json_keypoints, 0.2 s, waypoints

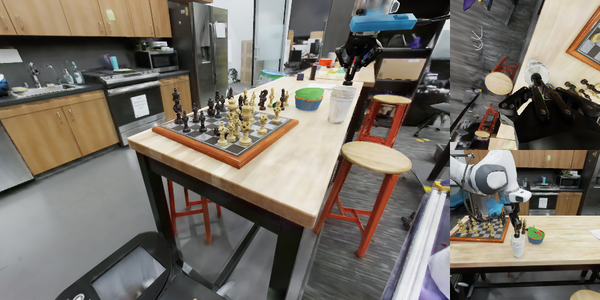R 383 -353 167, 8 -14 -99, 85 53 -1, 13. Camera 156 423 273, 65 -58 -49, -68 -74 -2
{"arm": {"points": [374.0, -336.1, 285.6, 369.4, -361.6, 167.3, 397.2, -344.0, 167.0]}}

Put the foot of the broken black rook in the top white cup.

{"arm": {"points": [377.9, -340.3, 253.9, 380.5, -363.4, 135.8, 397.3, -352.6, 135.7]}}
